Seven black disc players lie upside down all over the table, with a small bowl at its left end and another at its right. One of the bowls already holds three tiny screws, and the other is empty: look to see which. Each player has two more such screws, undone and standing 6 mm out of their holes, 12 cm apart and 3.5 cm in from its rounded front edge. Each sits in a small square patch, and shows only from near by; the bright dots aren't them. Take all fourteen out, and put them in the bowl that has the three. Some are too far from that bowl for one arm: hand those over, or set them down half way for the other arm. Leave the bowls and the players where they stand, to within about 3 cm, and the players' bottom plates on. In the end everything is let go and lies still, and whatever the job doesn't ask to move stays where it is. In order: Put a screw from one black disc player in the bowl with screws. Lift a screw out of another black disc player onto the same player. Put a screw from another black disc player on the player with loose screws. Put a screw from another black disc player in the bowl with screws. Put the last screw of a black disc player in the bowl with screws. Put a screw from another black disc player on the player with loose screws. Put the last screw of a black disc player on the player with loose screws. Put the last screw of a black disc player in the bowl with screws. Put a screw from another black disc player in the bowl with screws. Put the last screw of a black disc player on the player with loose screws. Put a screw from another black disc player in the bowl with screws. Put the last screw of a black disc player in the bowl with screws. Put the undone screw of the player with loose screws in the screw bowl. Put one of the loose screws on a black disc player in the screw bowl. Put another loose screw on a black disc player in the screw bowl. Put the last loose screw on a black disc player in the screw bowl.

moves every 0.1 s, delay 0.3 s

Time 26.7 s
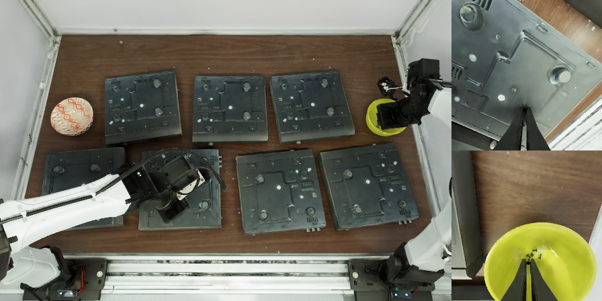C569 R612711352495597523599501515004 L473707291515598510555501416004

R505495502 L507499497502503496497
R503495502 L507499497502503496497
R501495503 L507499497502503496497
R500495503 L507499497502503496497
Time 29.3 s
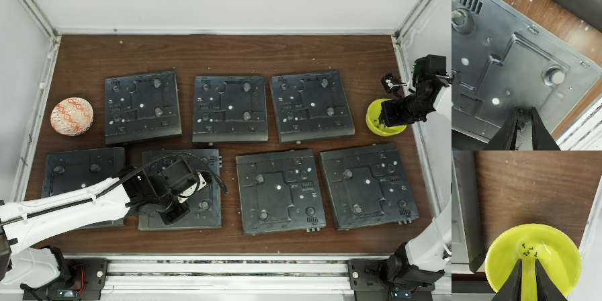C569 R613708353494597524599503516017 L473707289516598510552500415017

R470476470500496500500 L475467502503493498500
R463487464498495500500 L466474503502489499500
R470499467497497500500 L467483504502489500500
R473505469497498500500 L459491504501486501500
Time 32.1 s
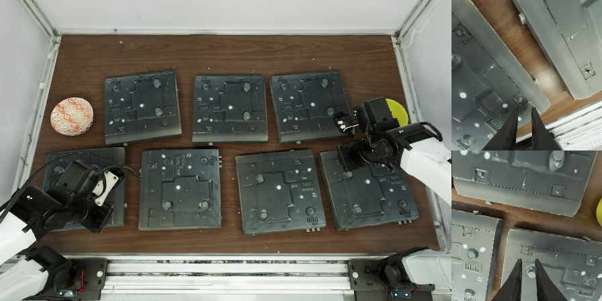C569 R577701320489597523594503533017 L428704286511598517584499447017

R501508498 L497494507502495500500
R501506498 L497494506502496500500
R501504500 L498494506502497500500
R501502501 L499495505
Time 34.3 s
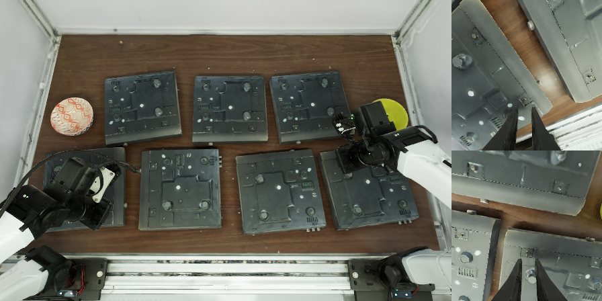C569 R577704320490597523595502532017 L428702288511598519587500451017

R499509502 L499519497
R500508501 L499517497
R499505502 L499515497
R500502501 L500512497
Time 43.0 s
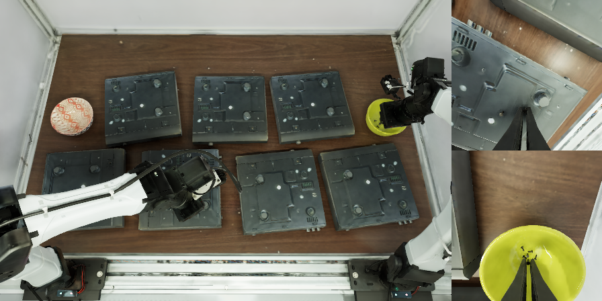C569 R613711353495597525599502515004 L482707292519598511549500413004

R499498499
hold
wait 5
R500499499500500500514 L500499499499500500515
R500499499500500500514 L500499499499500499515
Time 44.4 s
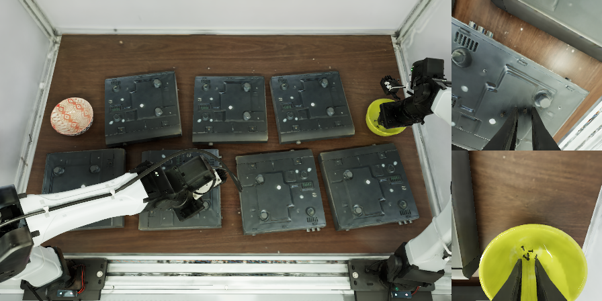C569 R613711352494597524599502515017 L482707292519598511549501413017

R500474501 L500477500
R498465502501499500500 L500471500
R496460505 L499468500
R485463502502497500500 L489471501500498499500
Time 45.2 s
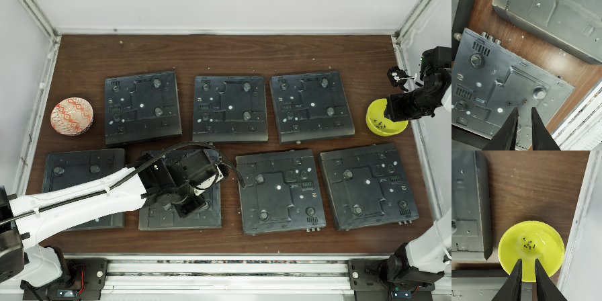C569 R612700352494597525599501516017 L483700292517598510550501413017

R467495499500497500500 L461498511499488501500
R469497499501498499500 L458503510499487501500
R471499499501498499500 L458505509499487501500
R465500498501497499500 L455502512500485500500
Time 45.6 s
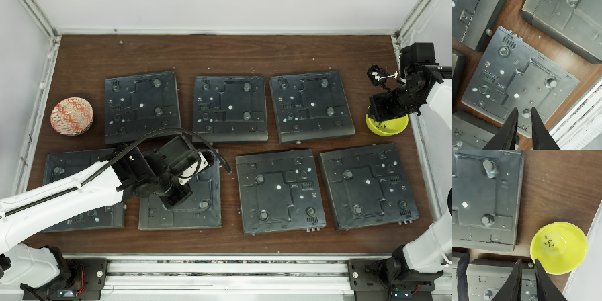C569 R598696350491597523597503526017 L476693297519597514557501418017

R465502497500497499500 L456501514500484499500
R470503498 L460502512500486500500
R468503498501498498500 L458503513500485500500
R467504498501498498500 L458504512500485500500
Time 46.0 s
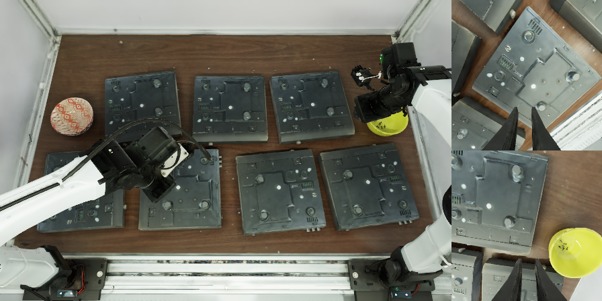C569 R588695349489597523595504531017 L464694302516598515567501425017

R471504500501498498500 L461504509500487500500
R468505500501498498500 L459504511500486500500
R467505502501498498500 L459504511500486499500
R470505504502498497500 L462504509500488500500
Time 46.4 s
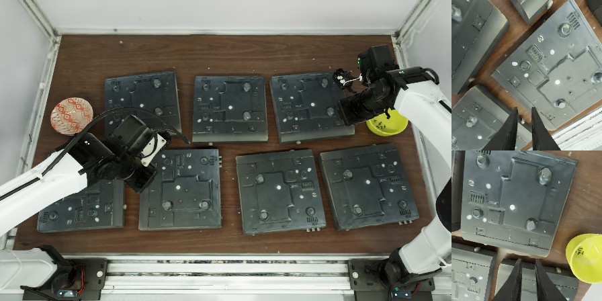C569 R576695347487597522593504536017 L453694307513598517577501437017

R466507505502498498500 L460506510500487499500
R467510506501498497500 L464506509500488499500
R469512507501499497500 L465507509500489499500
R471516507501498497500 L470508508501489499500
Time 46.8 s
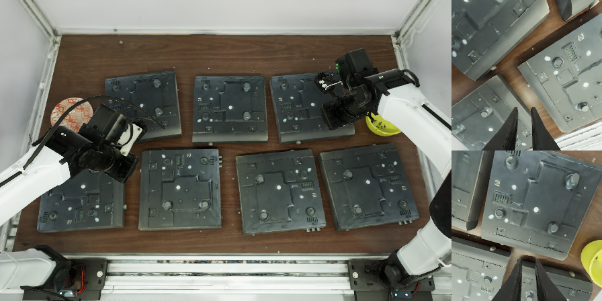C569 R566694344486597521591504541017 L441695313510598519586501450017

R477517507 L477510506501491498500
R481517509501499498500 L483512504501492498500
R484516511 L486511504501493498500
R486514511 L489510504501494498500
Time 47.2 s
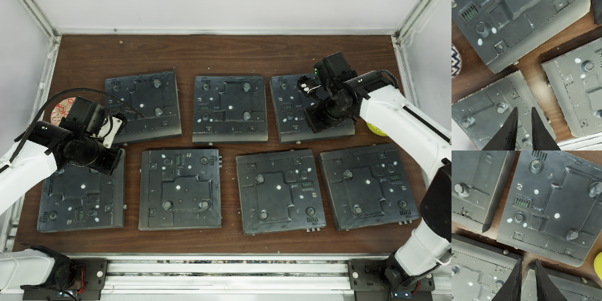C569 R556696342485597520589504545017 L430696317507598519592501461017

R488514511503500498500 L492512502501494498500
R491515511503500498500 L494514500500495499500
R493517511502500498500 L495517498500495499500
R495520510 L495517499499494499500
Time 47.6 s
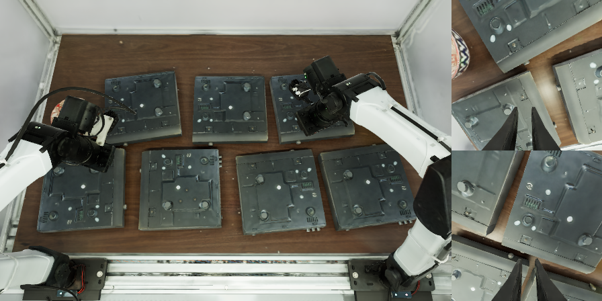C569 R553698342485597519588504547017 L426697319506598521594501467017

R496521508501500497500 L495516499500494499500
R497519507 L495513499500494499500
R497517506 L496510498500495499500
R499517505500500497500 L496508498500496499500
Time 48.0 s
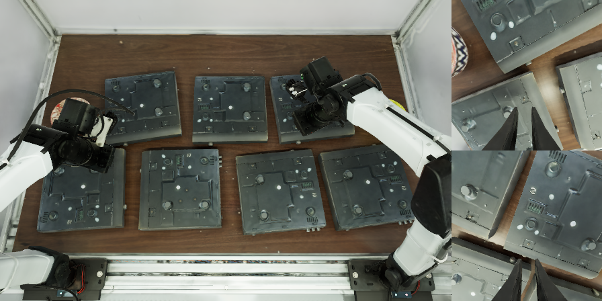C569 R551699343484597521588504547017 L425700319506598521595501469017

R499517504500500497500 L496508498500496499500
R499517504500500497500 L496508498499496500500
R500517504499500497500 L497506498499497500500
R500515503499500497500 L498503500
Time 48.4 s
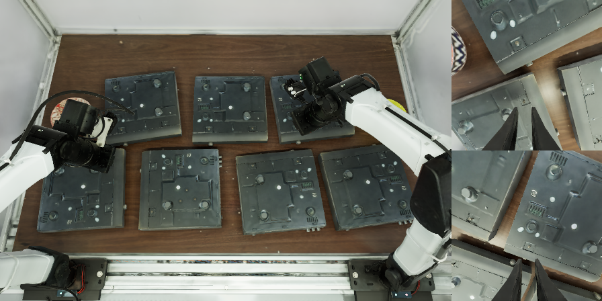C569 R550699344484596522588504548017 L425701319506597522595501470017

R500509502 L499502499
R500502502 L499502499
R499497501
R500497501
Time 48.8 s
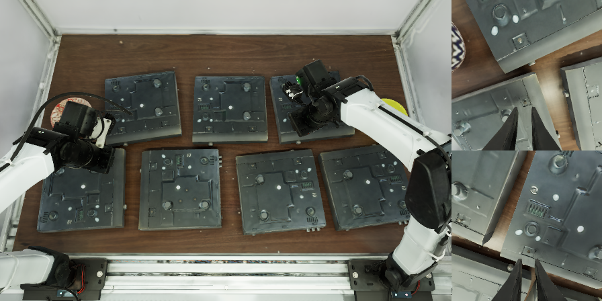C569 R550704344486597520588503548017 L425702319506597522596500473017

R500498500
R500498500
R500498500
R500498500
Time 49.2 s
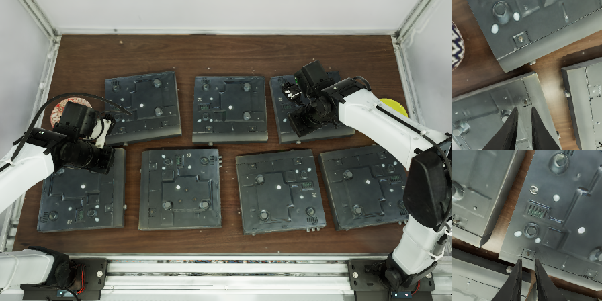C569 R550704344487597521588502548017 L424703318506598521596500473018

R500498500
R500498500
R500498500
R500502500 L500504499
R500505500 L500507498
R500507500 L500510497
R500508499 L500509498
R500510499 L500509500
R500511499 L501508502
R500512499 L501510501
R500511500 L501508501
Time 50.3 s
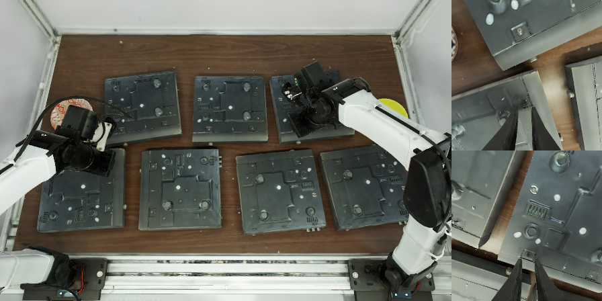C569 R550705344486597521588502548017 L424705317505598520596500473018

R500509500 L500505501
R499508500 L500502502
R500508499 L500502502
R500508498 L501502502
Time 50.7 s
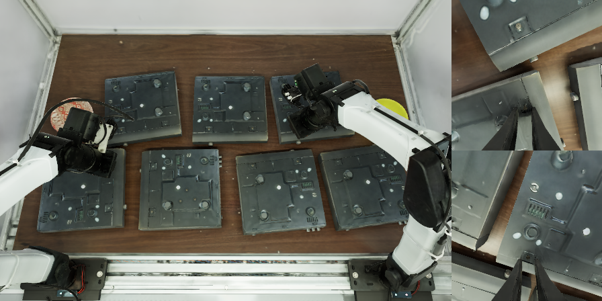C569 R550707344486597522588502548017 L424708317505598520596500473018

R500508498 L501502501
R500507498 L501502501
R500504499 L500502502
L500503501
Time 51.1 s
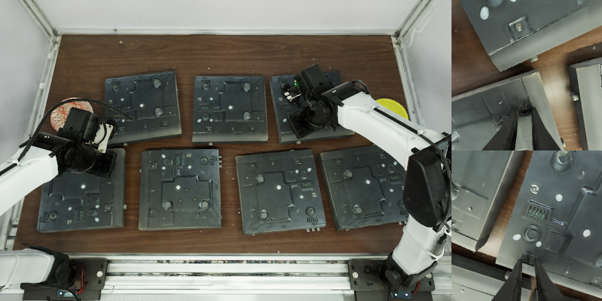C569 R550707345486597522588502548017 L424708317505598520596500473018

L500503502
L501503501
L501502501
L501503501
L500502502
R500500499500500500483 L500501501501500499482
R500499499500500500483 L500500501501500499482
R501499500500500500492 L501500500501500499492
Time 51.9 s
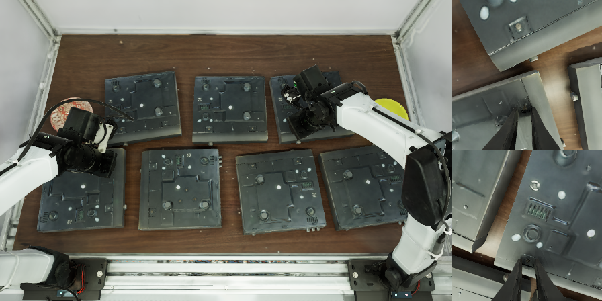C569 R550708344486597521588502548017 L424708317505598520596500473018

hold
hold
hold
R501487499 L501488499
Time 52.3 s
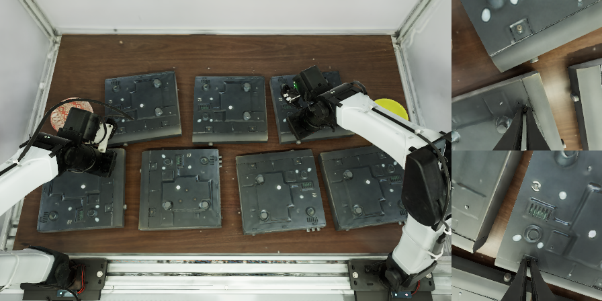C569 R550708344486597521588502548004 L424708318505598521596501473004

R501475499 L501476499
R501466499 L501467499
R501459500 L501460500
R501459499 L501462501
R501461499 L501467499
R511465499501501500496 L510475495500502500497
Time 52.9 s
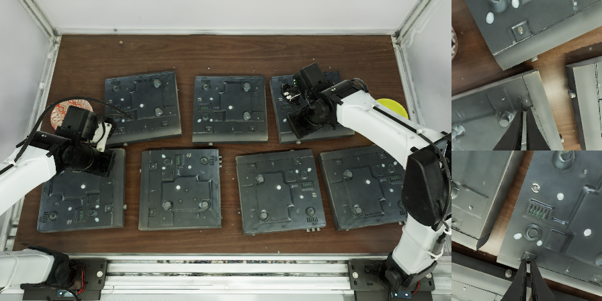C569 R550706344487597520588502548004 L424704317505598521596501473004

R520466501502502501496 L519479493500504500497
R533469503503504501496 L532482491501508499497
R543471506504505502496 L541483491501511499497
R549475506503506502496 L545485491502512499497
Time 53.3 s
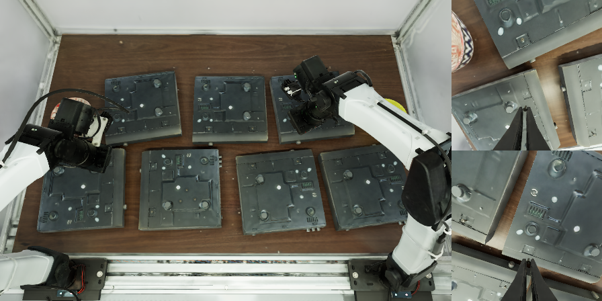C569 R550701344488598518588502548004 L425698317505598520596501473004

R550481504502505501496 L545486492502511499497
R545485503502503501496 L543489492501510500497
R544486502502502501496 L542492492501510501497
R544485502502502502496 L542492492501510501497
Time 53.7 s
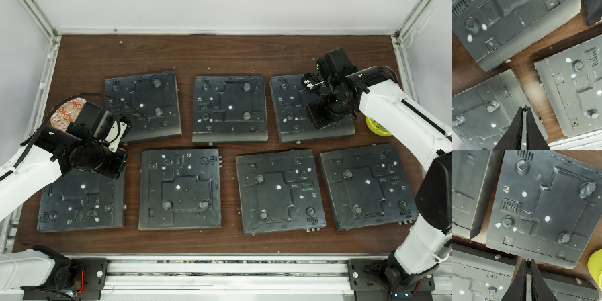C569 R563697347489597521591501541004 L437696313509598520592499461004

R542483504503502502496 L541492492501510500497
R543482504503502502496 L542491493501510500497
R543483503503502502496 L543491493502510500497
R541484503503502503496 L544491493502510500497
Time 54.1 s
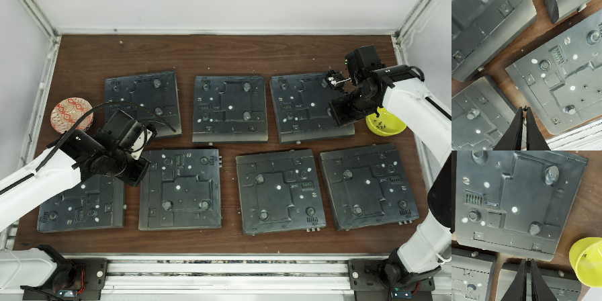C569 R577698348492598520594501535004 L450696309511598518586499449004

R542485502503502503496 L544492492502511500497
R542486502503502502496 L545492493502511500497
R540487502503502502496 L543492493502511500497
R538496503503502502496 L544496492501511500497
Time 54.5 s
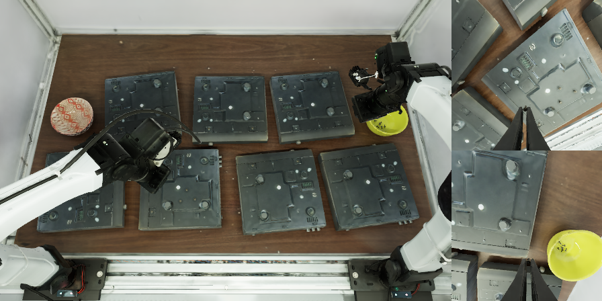C569 R592697351493597521596501529004 L463696306513598516579499439004

R535504504503502502496 L542500492501511500497
R531510505503502502496 L540503492501511500497
R520510505 L530500495501508499497
R511515505501500502496 L523503498502509498497
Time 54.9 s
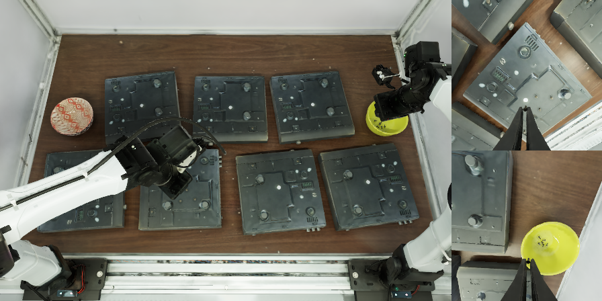C569 R605697351494597522597501523004 L475696303515598515571500430004

R504516504502500502496 L518504501503509497497
R503517504502501502496 L517507501503510497497
R503515503502502502496 L515510499502511498497
R504510506502502502496 L512511497501510499497
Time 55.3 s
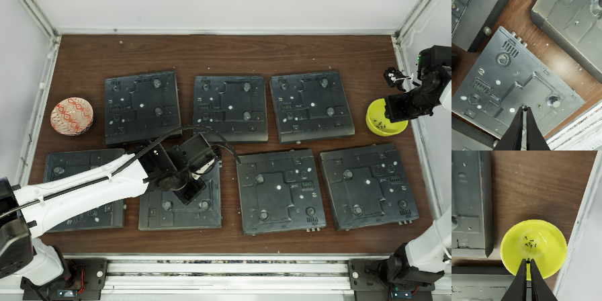C569 R612701352495597523598500520004 L482700301514598513566500425004

R504508505502502502496 L509511495500509500497
R503507504502503502496 L507511495500508500497
R503508503502503502496 L506511495500508500497
R502508502502503502496 L505511495500507499497
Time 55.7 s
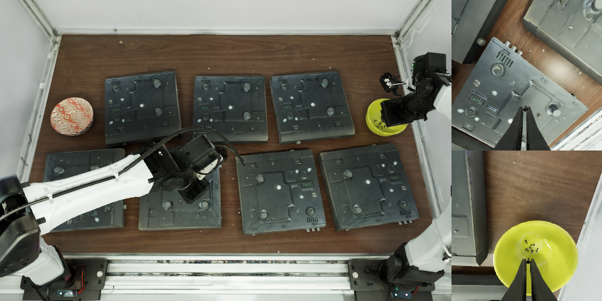C569 R612707352495597523598500520004 L485702302517598514561501421004

R502507503502503502496 L505510495500507499497
R502504503501503502496 L505506495500505499497
R502501503501502502496 L506503496500504499497
R502499503 L505501496499504500497
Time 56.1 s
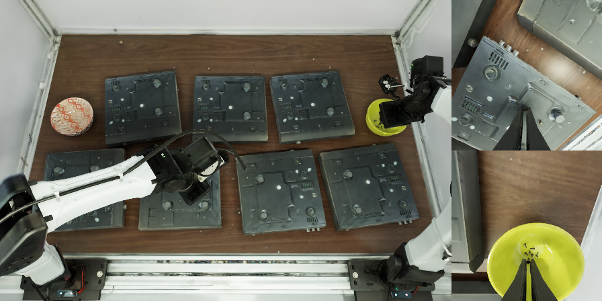C569 R612709352495597523598500519004 L485705301517598513558501418004

R502497503 L505502496499504500497
R502497502 L504502496499503500497
R502497502 L504501496499503500497
R502497502 L504499497
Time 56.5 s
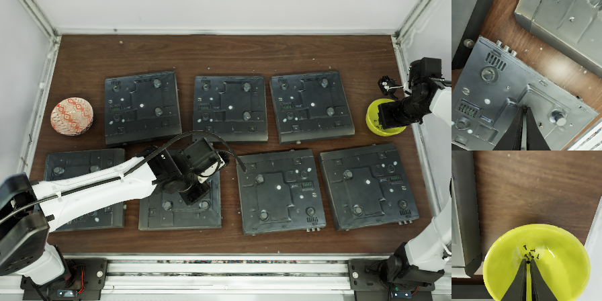C569 R612711352495597523598501518004 L485706301518597513557501418004

R501497502 L504499497
R500497502 L504499497
R499497503 L503499498
R500497503 L502499499
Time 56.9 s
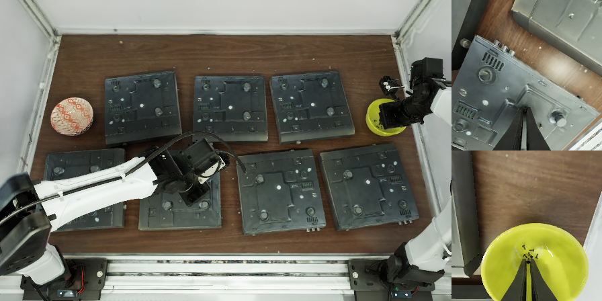C569 R613711352494597524599502517004 L485707301518598513555501416004

R500498502
R500498502
R500498502
R500498502
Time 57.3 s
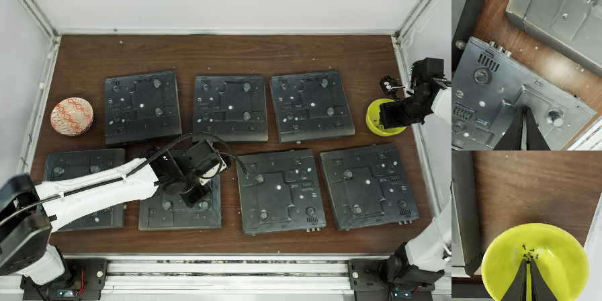C569 R613711352494597524599502517004 L486707300518598512554500416004

R501498502
hold
hold
hold
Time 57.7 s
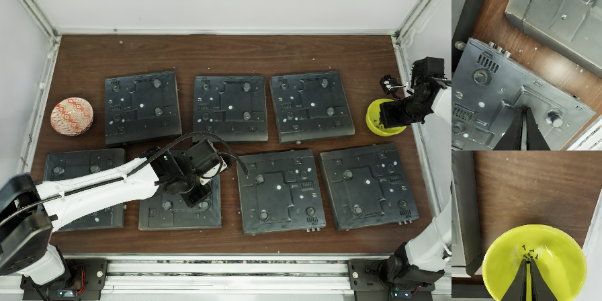C569 R613710353494597524599502517004 L486707300519598512554500416004

hold
R500500499500500500514 L499499501500500500515
R500500499500500500514 L500499501501500500515
R500500499500500500512 L500499501501500500513
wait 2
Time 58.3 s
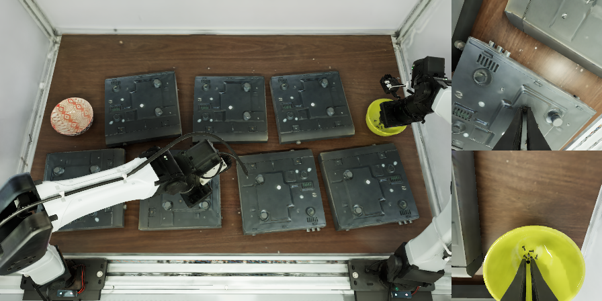C569 R613710353494597525599502517011 L486707300518598512554500416011

hold
R500488499 L500488501
R500476499 L500477501
R498467498 L500470501
R496461496500498500500 L500466500
R485461488500496500500 L491469503501498499500
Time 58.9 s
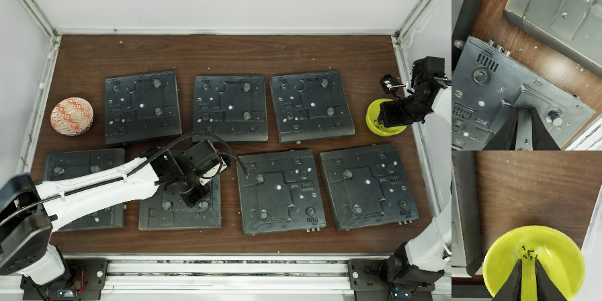C569 R613710353494597524599502517017 L486706300518598511554500416017

R475462482500493500500 L483471507501496499500
R464470476499491500500 L474476514501493499500
R454478473499490500500 L469481520501490499500
R457489472498491500500 L469485522501489499500
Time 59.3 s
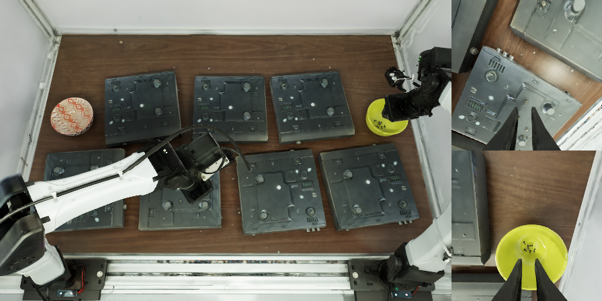C569 R612702353494597525599502517017 L487700301518598511554500416017

R460498470497492500500 L466490523501488499500
R463500471497494499500 L462494523501488500500
R464500473498494499500 L458497524500487500500
R462498474499494499500 L454500524500487500500
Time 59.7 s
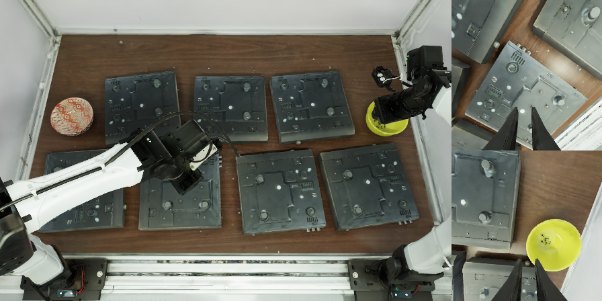C569 R600695348491596526596502527017 L480696306517598513561500421017

R462497476500494499500 L454500524500487500500
R465498477501494499500 L457500522500488500500
R465499478501494498500 L458499523501488499500
R466499478502494498500 L458500522501488499500
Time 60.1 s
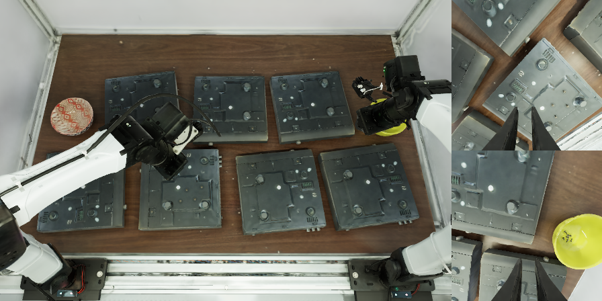C569 R588696341488597522594504534017 L470695315515598515571500430017

R467499480502495498500 L459500521501488499500
R466499479502495498500 L460499523501488499500
R466499479502495498500 L461499524501488498500
R467499480502495498500 L462499524501489498500
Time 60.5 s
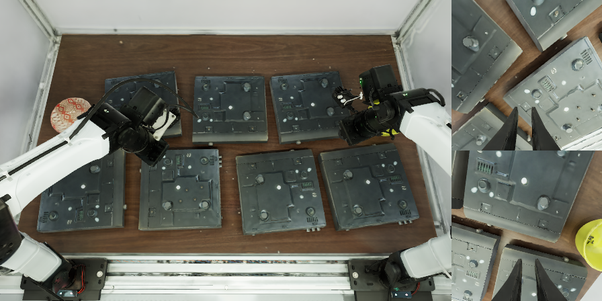C569 R576696334486597520591504542017 L457696323512598516580501440017

R467501479502495498500 L462501526501488498500
R469502480502496498500 L464502527502489499500
R471502481502496498500 L468503527502489499500
R481501486502498498500 L477503522502492498500
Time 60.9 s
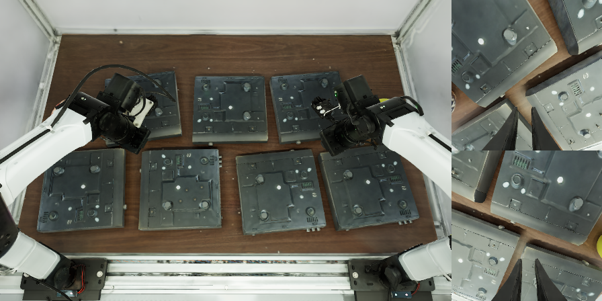C569 R565696328485597519587504549017 L445696330509598518587501451017

R485503489502498498500 L481504519502492498500
R489507491502498498500 L484505517502492498500
R488509490502497498500 L485506517502492498500
R489510490502496498500 L486506517502492499500
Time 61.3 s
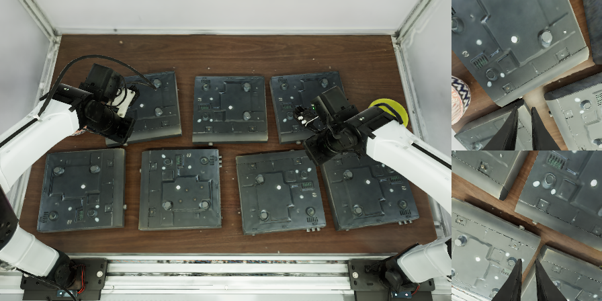C569 R555697323483597519584504554017 L436697336507598519592501461017

R491509492502497498500 L488505515502492499500
R495510495501498498500 L491505513502492498500
R498511496501498497500 L492506511503492499500
R499513496501498497500 L492507510502493499500
